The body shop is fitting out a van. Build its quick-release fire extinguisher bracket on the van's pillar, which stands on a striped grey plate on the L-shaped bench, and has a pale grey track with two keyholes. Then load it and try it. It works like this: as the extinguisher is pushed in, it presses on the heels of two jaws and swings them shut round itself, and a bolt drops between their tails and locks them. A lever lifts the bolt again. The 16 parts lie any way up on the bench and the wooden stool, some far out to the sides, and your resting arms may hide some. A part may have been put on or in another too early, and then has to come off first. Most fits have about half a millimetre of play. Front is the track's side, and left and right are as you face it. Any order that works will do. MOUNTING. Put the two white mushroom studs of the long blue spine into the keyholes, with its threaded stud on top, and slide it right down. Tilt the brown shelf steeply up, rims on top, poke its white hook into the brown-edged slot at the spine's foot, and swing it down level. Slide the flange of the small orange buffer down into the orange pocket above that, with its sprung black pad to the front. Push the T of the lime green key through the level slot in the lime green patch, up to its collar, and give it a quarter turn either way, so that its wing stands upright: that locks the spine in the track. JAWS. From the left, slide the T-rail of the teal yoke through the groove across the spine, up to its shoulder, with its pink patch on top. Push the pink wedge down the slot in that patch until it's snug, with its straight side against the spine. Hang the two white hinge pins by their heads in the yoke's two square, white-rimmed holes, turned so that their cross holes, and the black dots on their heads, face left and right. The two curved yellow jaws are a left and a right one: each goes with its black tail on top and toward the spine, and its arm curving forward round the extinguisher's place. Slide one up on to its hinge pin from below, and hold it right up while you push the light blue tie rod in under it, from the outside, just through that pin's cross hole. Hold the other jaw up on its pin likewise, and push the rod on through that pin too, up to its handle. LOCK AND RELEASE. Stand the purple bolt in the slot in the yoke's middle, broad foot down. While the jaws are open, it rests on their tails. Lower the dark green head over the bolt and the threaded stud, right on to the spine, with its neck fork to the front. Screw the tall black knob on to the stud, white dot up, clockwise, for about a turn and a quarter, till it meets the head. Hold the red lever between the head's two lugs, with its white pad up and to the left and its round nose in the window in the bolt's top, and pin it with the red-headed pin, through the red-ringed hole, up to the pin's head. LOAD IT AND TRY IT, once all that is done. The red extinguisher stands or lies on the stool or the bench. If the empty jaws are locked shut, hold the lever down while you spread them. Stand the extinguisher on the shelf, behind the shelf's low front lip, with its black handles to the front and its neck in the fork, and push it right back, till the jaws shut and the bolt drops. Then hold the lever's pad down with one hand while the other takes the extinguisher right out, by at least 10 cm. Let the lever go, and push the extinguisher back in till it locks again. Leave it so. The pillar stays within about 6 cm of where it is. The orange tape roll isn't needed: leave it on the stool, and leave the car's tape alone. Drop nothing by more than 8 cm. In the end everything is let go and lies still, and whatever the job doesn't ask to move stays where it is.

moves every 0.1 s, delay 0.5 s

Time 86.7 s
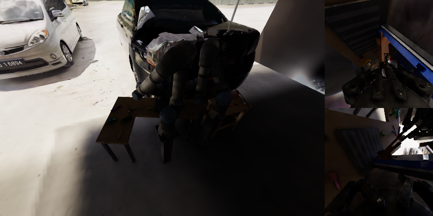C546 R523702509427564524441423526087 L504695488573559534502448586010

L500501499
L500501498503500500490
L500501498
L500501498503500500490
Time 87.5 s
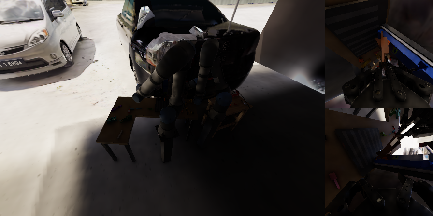C546 R523702509427564524441423526087 L504696487573557538502443582010

L501502498
L500501498502500500490
L500501498502500500490
L500502498503500500490
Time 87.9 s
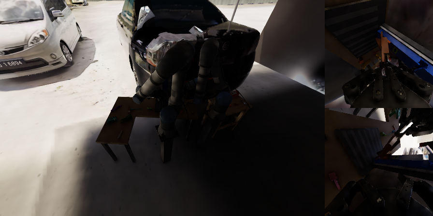C546 R523702509427564524441423526087 L504696486573555540502440580010

L501502498
L500502498503500500490
L500502498503500500490
L500502498503500500490
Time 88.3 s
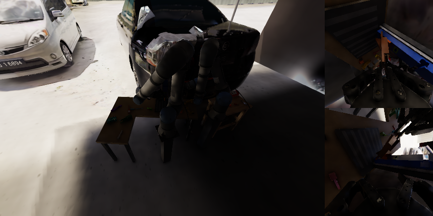C546 R523702509427564524441423526087 L504697486573554541502438578010

L500501498502500499490
L500501498502499499490
L500502498503499500490
L501502498
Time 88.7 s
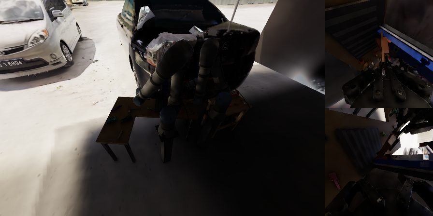C546 R523702509427564524441423526087 L504697485573553543502435576010

L500502499503500500490
L500502499503500500490
L500502498503500500490
L500502498503500500490
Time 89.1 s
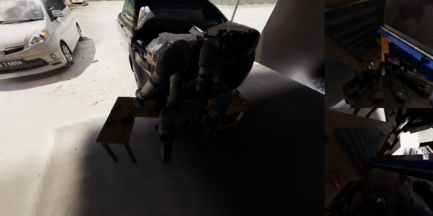C546 R523702509427564524441423526087 L504698484574551545501433574010

L500502498
L500502498
L501502498502500500490
L500502498
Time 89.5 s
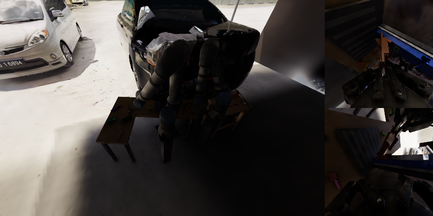C546 R523702509427564524441423526087 L504699484573549547501430572010

L501502498503500500490
L500502498503500500490
L500502498503500500490
L500502499503500499490
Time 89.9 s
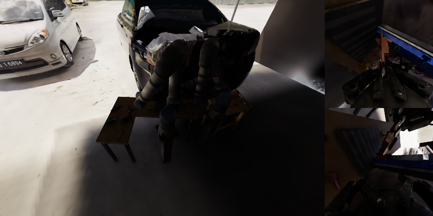C546 R523702509427564524441423526087 L504699483573548548501429570010

L500502499
hold
hold
hold
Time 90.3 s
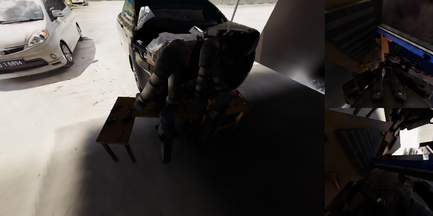C546 R523702509427564524441423526087 L504700483573547549502426567010

hold
L501501499501500500490
L501501498502500500490
L501502498503500500490
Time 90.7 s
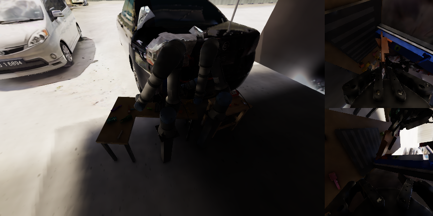C546 R523702509427564524441423526086 L504701482574545550501425566010

L500501498503500500490
hold
L500501499
L500502499502500500490
L500503498
L500502498503500500490
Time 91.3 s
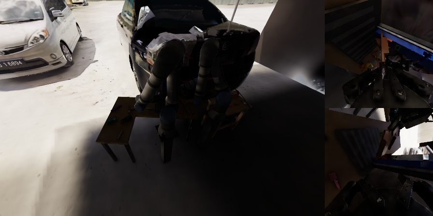C546 R523702509427564524441423526086 L504701482574544552501423564010

L500502499503500500490
L500502499503500500490
L500502499503500500490
L500502499
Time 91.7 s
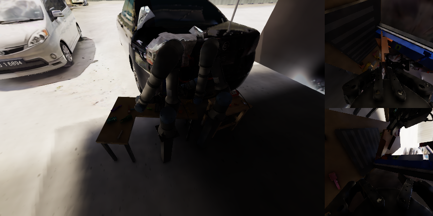C546 R523702509427564524441423526086 L504701481574542552501422562010

L500502499503500500490
L500502499
L500502499503500500490
L500502499503500499490
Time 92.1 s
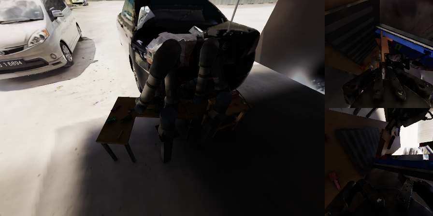C546 R523702509427564524441423526086 L504702481574541554501419559010

L500503499503500500490
L500502499503500500490
L500502499
L500502498503500500490
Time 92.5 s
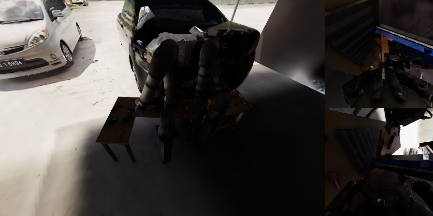C546 R523702509427564524441423526086 L504703480574539555501418557010

L500502498
L500503499503500499490
L500502499
L500503499503500500490
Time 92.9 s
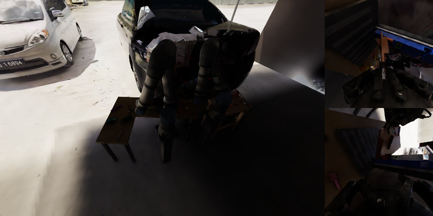C546 R523702509427564524441423526086 L504704480574537556501416554010

L499502499
L500503499503500500490
L499502499503500500490
L499502499503500500490
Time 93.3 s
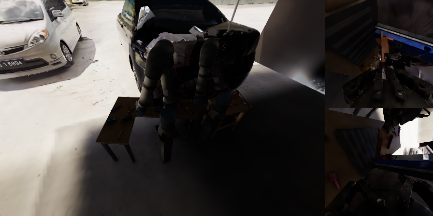C546 R523702509427564524441423526086 L505705479574535557501414551010

L500502499503500500490
L501503499
L500503499503500500490
L500502499
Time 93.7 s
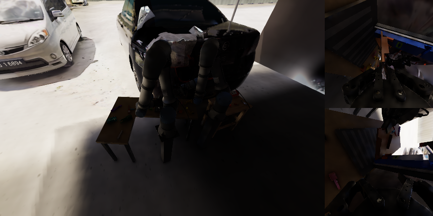C546 R523702509427564524441423526086 L504706479574533558501413548010

L500502499503500500490
L500502499
L500503499503500500490
L500503499
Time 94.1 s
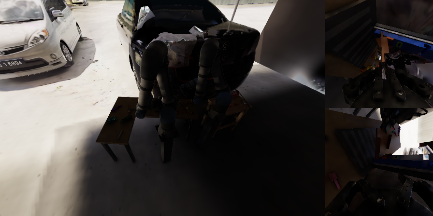C546 R523702509427564524441423526086 L504706479574531560501411545010

L500503499503500500490
L499502500503500500490
L499502500503500500490
L499502500503500500490
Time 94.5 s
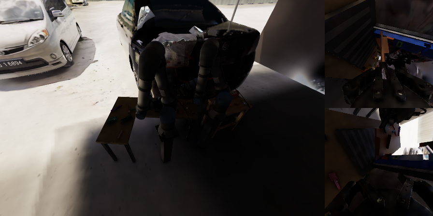C546 R523702509427564524441423526086 L504707478574529560501410543010

L500503499
L500503499503500500490
L500503499
L500502499503500500490
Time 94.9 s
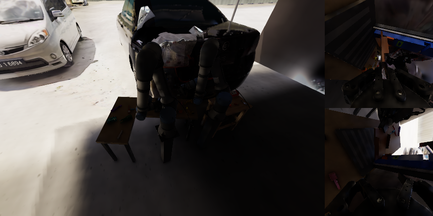C546 R523702509427564524441423526086 L504708478574527562501408539010

hold
L499502499
L500502500502500500490
L499503499
